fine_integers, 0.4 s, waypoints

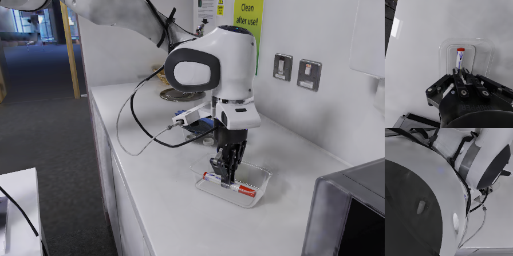R 584 -316 25, 1 0 -100, 88 47 1, 18. Camera 240 -804 417, 42 82 -40, 89 -45 0
58418,-31558,2463,16146,26870,33,1839

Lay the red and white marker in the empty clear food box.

58276,-31506,2465,16163,26877,45,3261
